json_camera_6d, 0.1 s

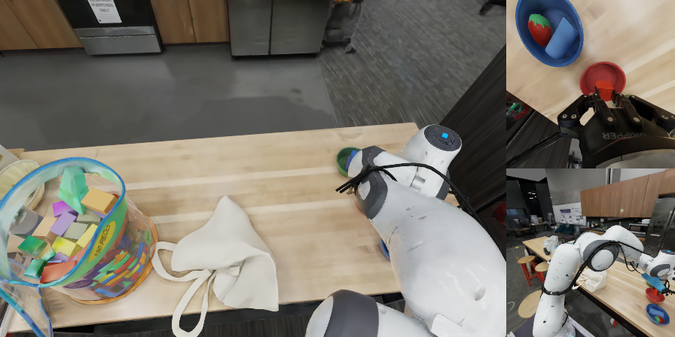R 389 81 836, 7 42 90, -88 -41 26, 31. Camera 826, 0 -53 -85
{"arm": {"position": [0.389, 0.081, 0.836], "rotation": [-0.479, 0.807, -0.344, -0.875, -0.410, 0.258], "gripper": 0.031}}

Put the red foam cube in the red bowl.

{"arm": {"position": [0.388, 0.097, 0.860], "rotation": [-0.477, 0.814, -0.332, -0.876, -0.408, 0.257], "gripper": 0.000}}
